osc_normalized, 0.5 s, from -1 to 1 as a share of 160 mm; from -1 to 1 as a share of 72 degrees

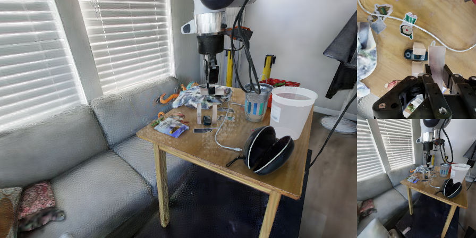R 546 167 138, -4 -2 -100, -79 61 2, 24. Camera 149 598 345, 71 -52 -47, -62 -79 -6

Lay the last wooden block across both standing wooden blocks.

[0.067, 0.013, -0.158, -0.004, 0.001, -0.021, 1.00]
